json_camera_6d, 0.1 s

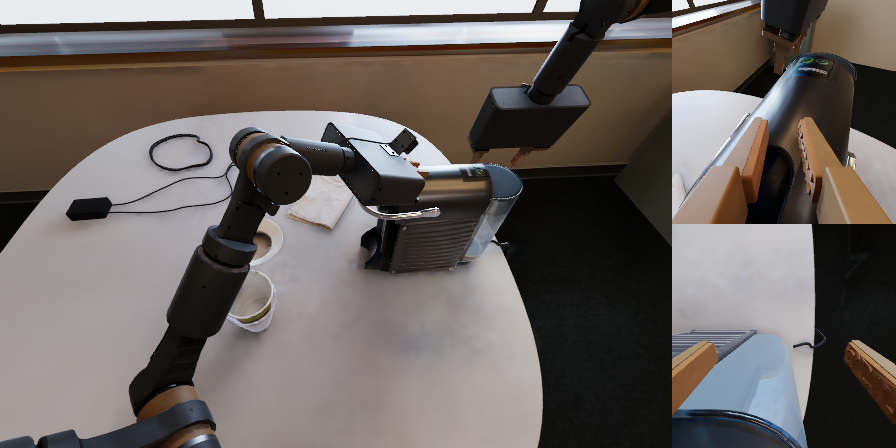R 301 -120 604, -1 47 88, 100 -5 4, 72. L 132 -89 520, 80 -3 60, 46 68 -58, 16. Base. Head 0 50. Camera 593, 0 -64 -77
{"right": {"position": [0.301, -0.120, 0.604], "rotation": [-0.065, -0.882, 0.466, 0.998, -0.052, 0.039], "gripper": 0.072}, "left": {"position": [0.132, -0.089, 0.520], "rotation": [0.385, -0.737, -0.556, 0.460, 0.675, -0.576], "gripper": 0.016}, "base": [0.000, 0.000, 0.000], "head": [0.001, 0.872]}

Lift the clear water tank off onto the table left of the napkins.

{"right": {"position": [0.298, -0.115, 0.598], "rotation": [-0.063, -0.885, 0.462, 0.998, -0.050, 0.041], "gripper": 0.072}, "left": {"position": [0.132, -0.089, 0.520], "rotation": [0.385, -0.737, -0.556, 0.460, 0.675, -0.576], "gripper": 0.016}, "base": [0.000, 0.000, 0.000], "head": [0.000, 0.871]}
